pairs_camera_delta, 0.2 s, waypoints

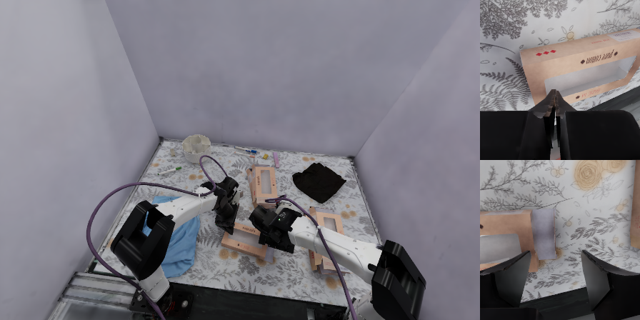R 136 313 716, 18 37 91, 95 17 -26, 67. L -33 282 760, 32 64 70, 90 2 -43, 0. Camera 805, 3 -66 -75

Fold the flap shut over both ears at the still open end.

R: position x=+0 y=+0 z=+0 grip=-3 | L: position x=-3 y=+5 z=+6 rotation rx=+0.0 ry=-1.1 rz=+0.6
